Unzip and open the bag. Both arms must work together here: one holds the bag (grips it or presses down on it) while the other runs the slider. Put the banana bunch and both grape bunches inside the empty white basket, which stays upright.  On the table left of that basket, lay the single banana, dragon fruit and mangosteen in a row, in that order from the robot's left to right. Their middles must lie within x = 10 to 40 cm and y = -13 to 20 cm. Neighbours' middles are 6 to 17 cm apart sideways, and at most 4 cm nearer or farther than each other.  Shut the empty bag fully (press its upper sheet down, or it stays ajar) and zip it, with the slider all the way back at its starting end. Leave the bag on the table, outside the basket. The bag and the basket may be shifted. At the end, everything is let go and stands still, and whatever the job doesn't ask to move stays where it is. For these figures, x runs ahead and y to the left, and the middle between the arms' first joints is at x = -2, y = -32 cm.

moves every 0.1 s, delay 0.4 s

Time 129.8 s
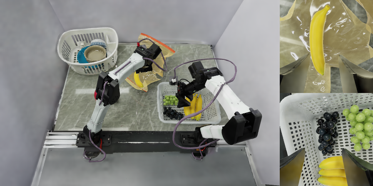C562 R552694334439579494520522595062 L502700394482584552596504527050

R515470540513530496500 L487491503503496504500
R515469542514531496500 L488491504503496504500
R515468543515531496500 L488492504503496504500
R512474534512524497500 L489493503502497504500
R512473533513523497500 L492494503502498503500
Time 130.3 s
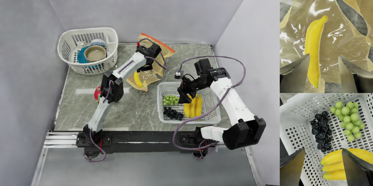C562 R555687340442580514545517588062 L502705399479584550595505532050

R512473531513522498500 L494497502
R513472532513522498500 L497499501
R510473527512517498500
R509473526512516498500
R509474524512515498500
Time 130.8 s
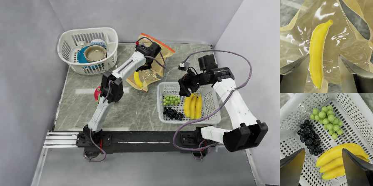C562 R558683349451581533566509574062 L499703400474582552593508535050

R509475523512514498500
R508475522512513499500
R507474522512512499500
R507473522512512499500
R506473521512512499500
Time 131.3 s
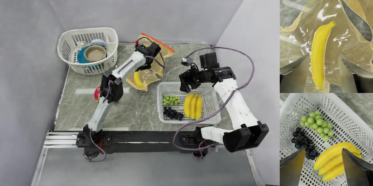C562 R561681354459580543577505564062 L498703400473581552593508535050

R506475519511510499500
R504477516510508499500
R503478514510506499500
R502478513510505499500
R502478513509504500500
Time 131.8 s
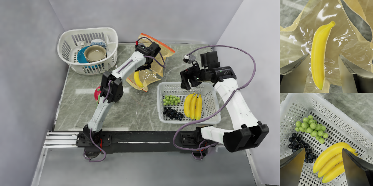C562 R563679357464579549582502557062 L498703400473581552593508535050

R501478512509503500500
R501481511509503500500
R501488507506502500500
R500495503503501500500
hold
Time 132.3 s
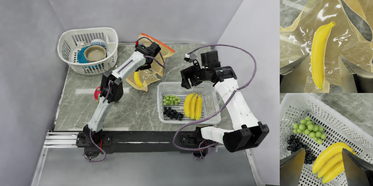C562 R563677358466578553584500554062 L498703400473581552593508535050

hold
hold
hold
L497513494493502503500
L492526488487505507500
